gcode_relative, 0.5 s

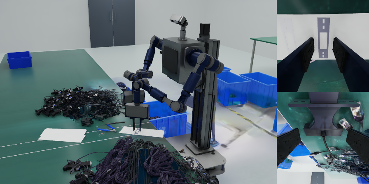R 342 -97 36, -6 -41 -91, 99 -15 0, 86. L 409 193 23, 0 0 -100, -84 55 0, 34. Camera 938 1682 857, -32 -88 -34, -94 34 0

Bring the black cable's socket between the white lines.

T1 G91 G1 X0.6 Y0.4 Z-11.6
T2 G91 G1 X-0.8 Y1.5 Z-10.1 A0.0 B0.0 C0.0 S32.2
